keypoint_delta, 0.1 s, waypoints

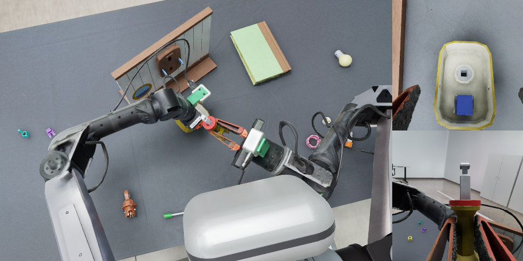R 41 618 176, -88 -11 47, 48 -16 86, 14. L -14 934 313, 26 94 24, 67 0 -74, 89. Camera 1029, 0 96 27, 100 0 0

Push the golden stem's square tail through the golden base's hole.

R500499500507499512493503488 L501538508503500498496500504
